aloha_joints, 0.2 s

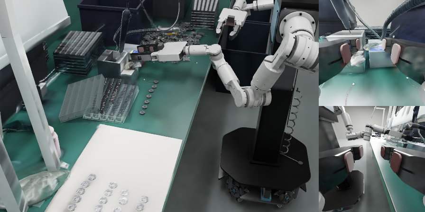R joints 85 -43 86 79 -49 83 -106, 319 -301 132, 18 97 -14, 98 -18 0, 69. L joints -106 -108 153 -76 64 60 -72, 785 -8 125, 97 -14 -21, -15 -99 -4, 83. Torso joints 190. Base. Camera 285 1895 1165, 15 -80 -58, -98 -19 0
[-1.844, -1.877, 2.665, -1.328, 1.120, 1.045, -1.256, 0.81, 1.481, -0.757, 1.501, 1.379, -0.850, 1.455, -1.859, 0.69, 0.190, 0.000, 0.000, 0.000]

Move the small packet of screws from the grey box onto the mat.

[-1.847, -1.878, 2.661, -1.309, 1.135, 1.029, -1.286, 0.80, 1.481, -0.757, 1.501, 1.379, -0.850, 1.455, -1.859, 0.68, 0.190, 0.000, 0.000, 0.000]
